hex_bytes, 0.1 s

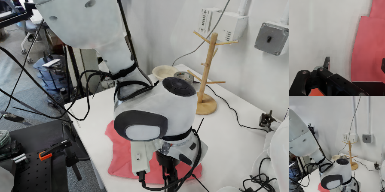R 63 561 315, -2 100 -1, -10 1 99, 87. Camera 602, 0 61 79, 100 0 0

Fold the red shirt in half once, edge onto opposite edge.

7FD8027F4800800800000
